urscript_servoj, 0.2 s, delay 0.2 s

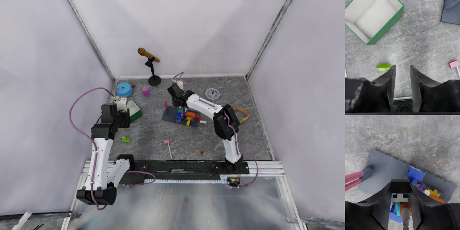R joints 43 118 98 -34 22 28, 406 11 127, 65 11 -75, 15 -99 -2, 30. L joints 0 46 58 -56 4 4, 216 294 236, 71 -6 -70, -10 -99 -1, 22. Camera -173 0 971, 50 5 -87, 1 -100 -5
servoj([0.7441, 2.0601, 1.7140, -0.5898, 0.3839, 0.4862]) # right
rq_move(165) # right
servoj([-0.0024, 0.8084, 1.0131, -0.9839, 0.0615, 0.0738]) # left
rq_move(189) # left

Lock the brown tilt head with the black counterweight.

servoj([0.7256, 2.0553, 1.6265, -0.5581, 0.3502, 0.5017]) # right
rq_move(255) # right
rq_move(188) # left
